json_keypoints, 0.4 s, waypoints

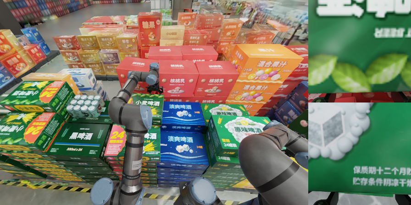R 173 -764 1081, 20 0 -98, -5 -100 -1, 87. L 753 -26 1087, 0 0 -100, 15 99 0, 87. Camera -120 -32 1865, 71 2 -71, -1 -100 -3
{"right": {"points": [149.5, -763.9, 1198.7, 176.0, -710.4, 1081.6, 170.6, -817.3, 1080.6]}, "left": {"points": [752.6, -25.9, 1206.6, 760.5, 26.4, 1086.3, 744.5, -79.3, 1086.8]}}

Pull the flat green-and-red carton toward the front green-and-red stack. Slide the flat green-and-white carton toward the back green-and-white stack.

{"right": {"points": [178.1, -783.3, 1216.0, 201.9, -728.6, 1098.9, 204.7, -835.9, 1098.5]}, "left": {"points": [719.1, -41.7, 1212.4, 730.2, 10.3, 1092.3, 703.9, -93.4, 1092.6]}}
